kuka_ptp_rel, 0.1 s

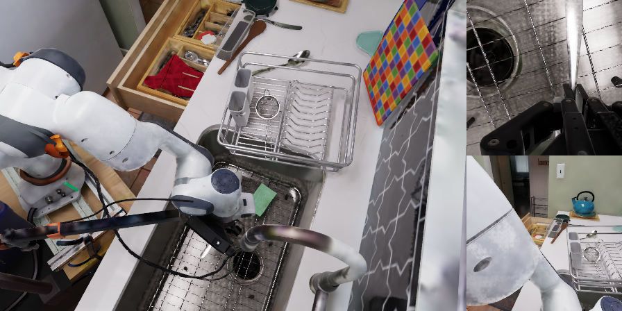R joints -64 33 5 -117 -15 148 -55, 296 -509 85, -11 -5 -99, -16 99 -3, 8. Camera 149 -723 1135, 30 34 -89, 74 -67 0

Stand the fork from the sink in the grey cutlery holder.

PTP_REL {A1 1.92, A2 -3.48, A3 -1.06, A4 -1.92, A5 -0.46, A6 -0.07, A7 4.65}
GRIP(0.4)
